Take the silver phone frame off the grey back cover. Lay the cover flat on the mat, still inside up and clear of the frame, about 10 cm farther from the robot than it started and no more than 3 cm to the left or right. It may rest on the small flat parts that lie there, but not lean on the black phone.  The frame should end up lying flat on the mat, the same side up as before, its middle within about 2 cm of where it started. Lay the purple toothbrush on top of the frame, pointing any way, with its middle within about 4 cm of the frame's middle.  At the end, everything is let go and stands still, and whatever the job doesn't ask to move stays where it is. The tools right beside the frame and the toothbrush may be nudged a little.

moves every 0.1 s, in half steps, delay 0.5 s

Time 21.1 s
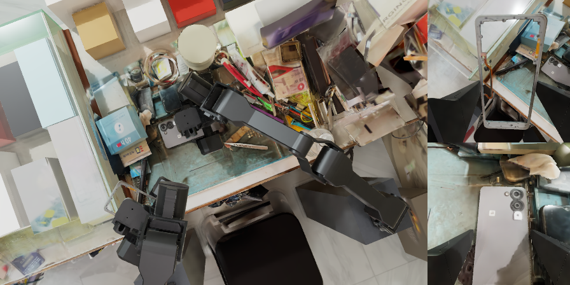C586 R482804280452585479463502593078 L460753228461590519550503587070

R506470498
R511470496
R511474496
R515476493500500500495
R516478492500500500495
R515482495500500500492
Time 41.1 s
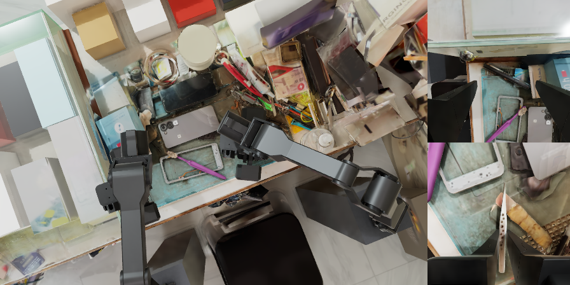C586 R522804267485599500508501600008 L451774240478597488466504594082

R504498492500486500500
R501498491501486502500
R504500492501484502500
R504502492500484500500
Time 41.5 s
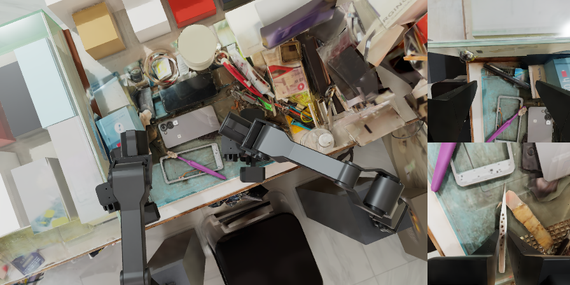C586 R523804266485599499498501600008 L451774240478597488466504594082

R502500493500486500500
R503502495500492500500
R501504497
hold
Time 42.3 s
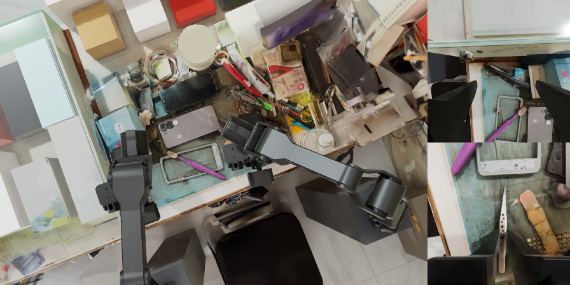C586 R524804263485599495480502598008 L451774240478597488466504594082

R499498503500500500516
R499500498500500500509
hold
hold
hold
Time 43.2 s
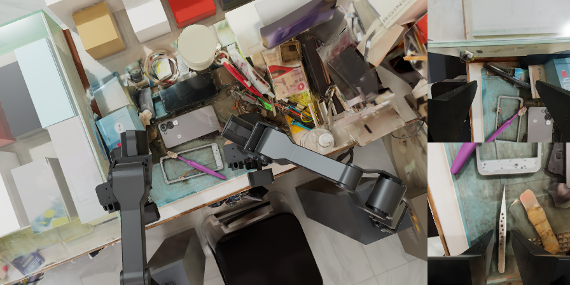C586 R524804263485599495480502598023 L451774240478597488466504594082

R504478499500500500532
R506474498500500500532
R508470497500500500518
R509472497
R507474496
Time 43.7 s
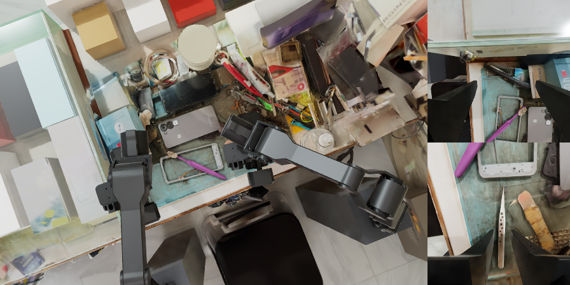C586 R524801263485599495480502598023 L451774240478597488466504594082

R508474497500500500531
R506472498500500500531
R506470498500500500518
R507470496
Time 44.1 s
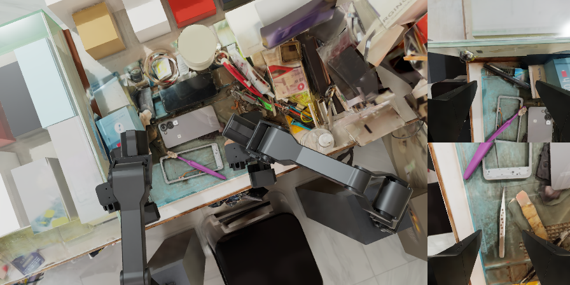C586 R525796263485599495480502598054 L451774240478597488466504594082

R507474496
R506486498
R502496499
hold
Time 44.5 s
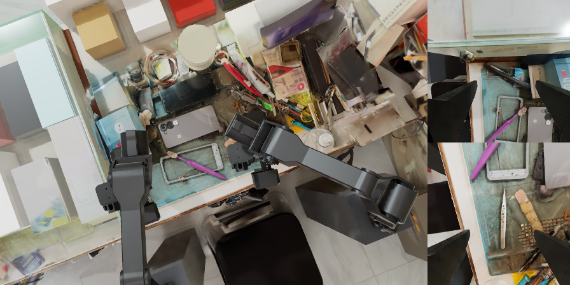C586 R526791262485599495480502598087 L451774240478597488466504594082

hold
hold
hold
hold
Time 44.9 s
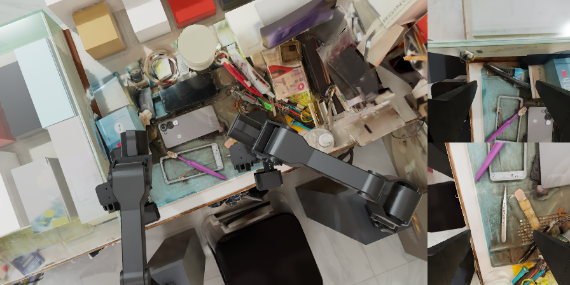C586 R527787262485599495480501598085 L451774240478597488466504594082

hold
hold
hold
hold
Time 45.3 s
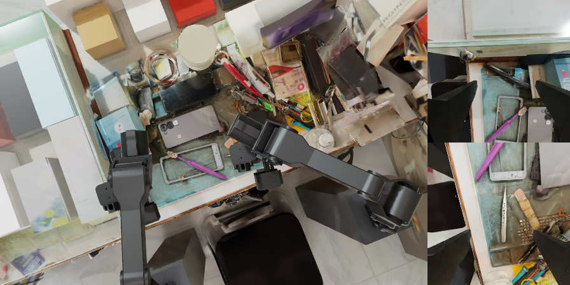C586 R527787262485599495480501598085 L451774240478597488466504594082

hold
hold
hold
hold
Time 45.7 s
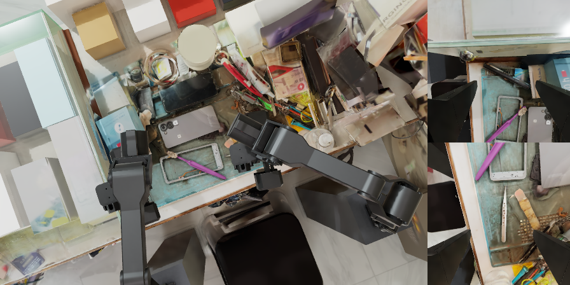C586 R527787262485599495480502598085 L451774240478597488466504594082

done
